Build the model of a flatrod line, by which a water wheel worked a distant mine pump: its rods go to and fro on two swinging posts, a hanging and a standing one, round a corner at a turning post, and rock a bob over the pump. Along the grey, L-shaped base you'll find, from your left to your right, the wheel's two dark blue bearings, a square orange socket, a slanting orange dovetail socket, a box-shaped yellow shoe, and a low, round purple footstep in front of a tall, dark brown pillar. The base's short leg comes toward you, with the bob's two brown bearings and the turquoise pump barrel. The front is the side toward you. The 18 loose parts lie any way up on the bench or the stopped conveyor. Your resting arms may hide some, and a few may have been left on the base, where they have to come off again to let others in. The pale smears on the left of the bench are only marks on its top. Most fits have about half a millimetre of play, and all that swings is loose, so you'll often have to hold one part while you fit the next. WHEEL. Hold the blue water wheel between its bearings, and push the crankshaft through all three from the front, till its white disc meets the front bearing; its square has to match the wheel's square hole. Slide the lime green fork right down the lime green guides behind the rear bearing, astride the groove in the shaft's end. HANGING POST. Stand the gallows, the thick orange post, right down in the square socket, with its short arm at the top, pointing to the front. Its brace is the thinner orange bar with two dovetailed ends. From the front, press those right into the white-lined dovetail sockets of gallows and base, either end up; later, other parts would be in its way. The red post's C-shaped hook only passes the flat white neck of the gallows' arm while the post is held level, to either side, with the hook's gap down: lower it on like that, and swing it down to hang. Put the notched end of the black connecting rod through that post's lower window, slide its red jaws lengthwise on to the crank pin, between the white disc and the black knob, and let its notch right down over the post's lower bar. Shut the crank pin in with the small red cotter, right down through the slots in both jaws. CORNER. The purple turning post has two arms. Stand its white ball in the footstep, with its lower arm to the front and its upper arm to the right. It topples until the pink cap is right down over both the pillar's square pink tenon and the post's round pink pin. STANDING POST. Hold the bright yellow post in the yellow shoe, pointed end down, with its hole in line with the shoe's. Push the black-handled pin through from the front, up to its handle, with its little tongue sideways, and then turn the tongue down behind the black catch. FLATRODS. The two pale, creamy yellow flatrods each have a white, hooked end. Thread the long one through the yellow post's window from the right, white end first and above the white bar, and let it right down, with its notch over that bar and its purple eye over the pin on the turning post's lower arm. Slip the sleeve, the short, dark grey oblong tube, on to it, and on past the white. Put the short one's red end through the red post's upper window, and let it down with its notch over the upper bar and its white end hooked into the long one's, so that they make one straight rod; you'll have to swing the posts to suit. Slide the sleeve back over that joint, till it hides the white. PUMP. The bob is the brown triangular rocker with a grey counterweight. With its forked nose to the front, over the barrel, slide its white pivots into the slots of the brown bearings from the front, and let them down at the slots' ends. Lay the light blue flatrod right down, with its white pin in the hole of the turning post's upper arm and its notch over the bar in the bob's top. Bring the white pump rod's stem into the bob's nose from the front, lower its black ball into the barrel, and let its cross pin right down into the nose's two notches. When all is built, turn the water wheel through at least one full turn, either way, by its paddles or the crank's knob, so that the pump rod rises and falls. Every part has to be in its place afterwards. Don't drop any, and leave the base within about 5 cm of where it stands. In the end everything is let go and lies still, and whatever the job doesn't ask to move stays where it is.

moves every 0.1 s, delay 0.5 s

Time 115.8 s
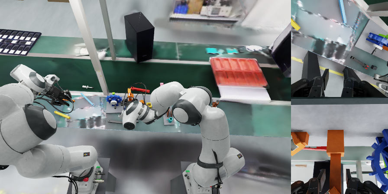C558 R473769416494551586400498494043e552647335 L379732380542591499580463547032e404615287

hold
hold
R502499499
R502499499
R502499499
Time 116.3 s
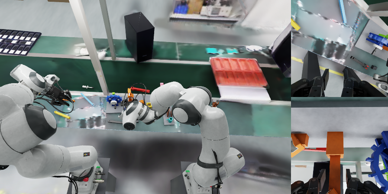C558 R472770416494551586400498494043e552647335 L379732380542591499580463547032e404615287

R502499500
R502499500
R502499500
R502499499
R502499499
R502499499
R502499499
R502499499
R501499499
hold
R501498499
R500498500
R501496497 L497499502497498502500
R501494494 L494499505494496505500
R501492489 L487503511489489514500
R501490485 L481507518484485521500
R502486477500500500500 L478514526483480528500
R504483471501500499500 L475521533484478532500
R504483468504494493500 L473530538488477534500
R503485467507487487500 L471536541492477536500
R501487466511479479500 L469543544498478536500
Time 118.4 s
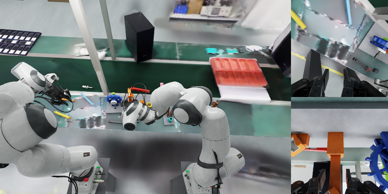C558 R473769414493551586400499492043e552646334 L376731380536593495579473555032e404615290

R498488466514472474500 L468548546503478536500
R496490467516469472500 L466554550510480534500
R495491469517467471500 L465559552516481533500
R495490472517469473500 L465563553521484526500
R494490475517471475500 L465566552524487520500
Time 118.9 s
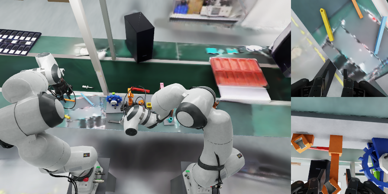C558 R473766403488551585402506483043e553640328 L367739391498598481561516578032e405617304

R494489482514477481500 L465563546524490512500
R493489488512483486500 L466558541523492507500
R493489495509490492500 L474544531517495503500
R493490499507494495500 L482531523513498501500
R493491501505496498500 L493515515508500500500
